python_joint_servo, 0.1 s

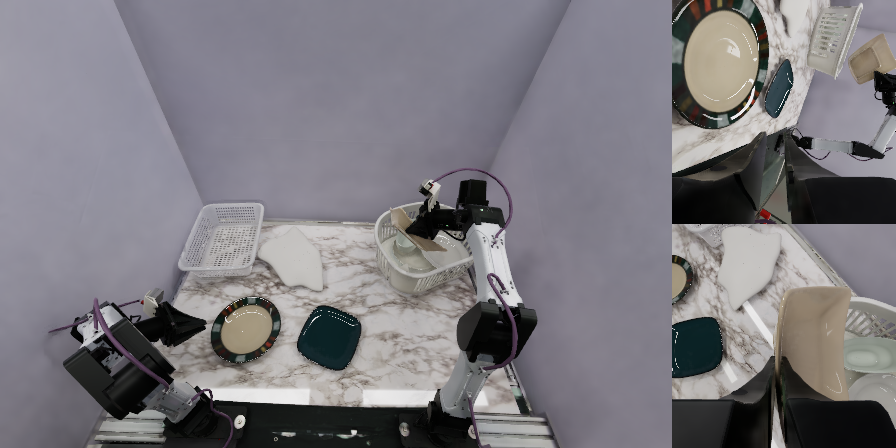R joints -8 106 116 -58 -54 -41, 446 -237 322, 48 76 -44, 84 -55 -3, 5. L joints 55 84 52 -76 62 22, 198 349 167, 63 -62 -46, 33 -32 89, 19. Camera -127 -23 902, 71 1 -71, 3 -100 2
right.servo_j([-0.134, 1.852, 2.018, -1.007, -0.950, -0.716])
right.gripper.move(0.005)
left.servo_j([0.961, 1.473, 0.904, -1.334, 1.083, 0.377])
left.gripper.move(0.019)

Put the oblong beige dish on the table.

right.servo_j([-0.134, 1.874, 2.028, -1.019, -0.938, -0.723])
right.gripper.move(0.000)
left.gripper.move(0.018)
